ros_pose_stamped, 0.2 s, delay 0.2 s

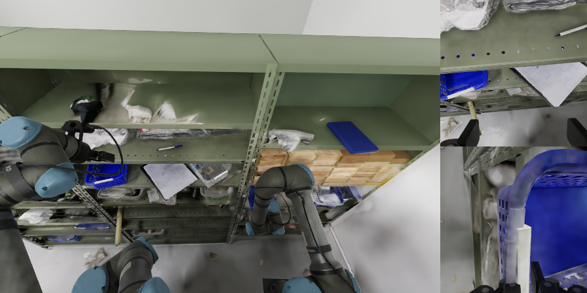R 562 -402 93, 42 -3 -91, 90 9 42, 13. L 373 406 811, 49 -1 -87, -1 -100 0, 88. Camera -61 -56 1361, 70 0 -72, 4 -100 3
right_pose: {position: {x: 0.5618, y: -0.4018, z: 0.0929}, orientation: {x: 0.660, y: 0.719, z: 0.134, w: 0.172}}
right_gripper: {position: 0.0129}
left_pose: {position: {x: 0.3732, y: 0.4060, z: 0.8109}, orientation: {x: 0.967, y: -0.004, z: 0.253, w: 0.003}}
left_gripper: {position: 0.0876}

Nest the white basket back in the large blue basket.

right_pose: {position: {x: 0.5608, y: -0.4016, z: 0.0910}, orientation: {x: 0.661, y: 0.720, z: 0.130, w: 0.167}}
right_gripper: {position: 0.0377}
